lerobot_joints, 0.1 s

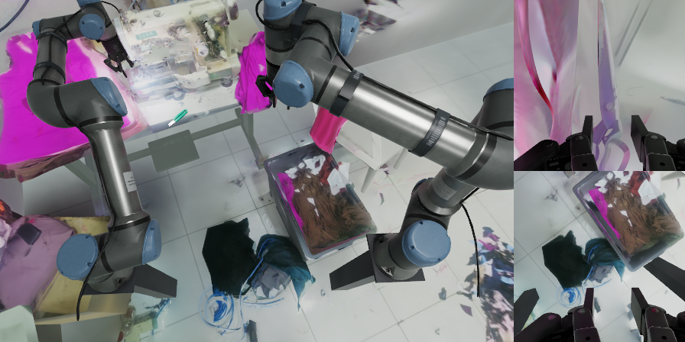R joints -30 -98 -77 -101 89 -286, 377 -91 359, -3 -8 -100, -26 -96 9, 35. L joints -76 -152 -35 -96 85 -23, 817 518 46, -19 -15 -97, 60 -80 0, 36. Camera -173 7 1049, 44 -2 -90, -4 -100 1
{"right_j1.pos": -29.8, "right_j2.pos": -97.5, "right_j3.pos": -76.5, "right_j4.pos": -100.7, "right_j5.pos": 89.0, "right_j6.pos": -285.5, "right_grip.pos": 40, "left_j1.pos": -75.9, "left_j2.pos": -151.6, "left_j3.pos": -34.7, "left_j4.pos": -96.3, "left_j5.pos": 85.0, "left_j6.pos": -23.1, "left_grip.pos": 41}

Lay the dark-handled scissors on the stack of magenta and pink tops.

{"right_j1.pos": -29.8, "right_j2.pos": -97.5, "right_j3.pos": -76.5, "right_j4.pos": -100.7, "right_j5.pos": 89.0, "right_j6.pos": -285.5, "right_grip.pos": 40, "left_j1.pos": -76.0, "left_j2.pos": -151.4, "left_j3.pos": -36.1, "left_j4.pos": -95.0, "left_j5.pos": 84.9, "left_j6.pos": -23.2, "left_grip.pos": 35}
